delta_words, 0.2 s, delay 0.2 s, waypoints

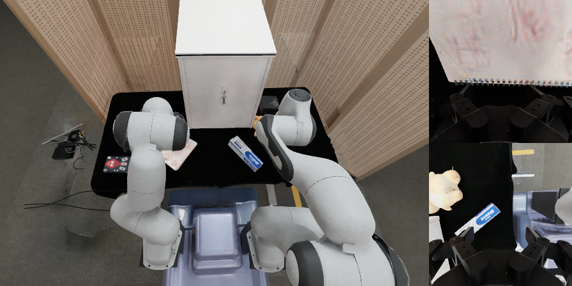R 278 823 472, 0 100 0, -2 0 -100, 85. L -259 1112 675, -30 93 21, -53 2 -85, 85. Camera 1122, 2 86 51, 100 -2 0

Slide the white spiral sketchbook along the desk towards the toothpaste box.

L right 2 near 2 tipaway 0
